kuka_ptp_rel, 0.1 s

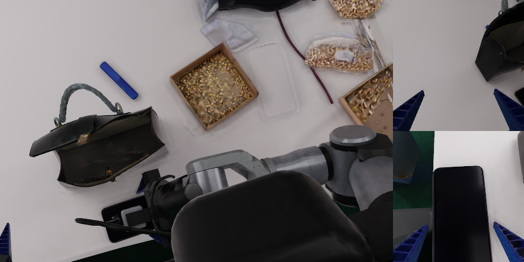R joints -36 -20 70 -112 -31 68 -94, 168 129 15, 1 56 -83, 100 -1 0, 96. L joints 53 43 43 -125 109 49 146, 240 408 198, 74 -33 -59, -40 -92 2, 103. Camera 140 18 1096, 15 -5 -99, -32 -95 0

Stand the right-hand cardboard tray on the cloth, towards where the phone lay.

R: PTP_REL {A1 -0.20, A2 -0.30, A3 -0.37, A4 -1.30, A5 -0.26, A6 1.02, A7 0.43}
R: GRIP(97.0)
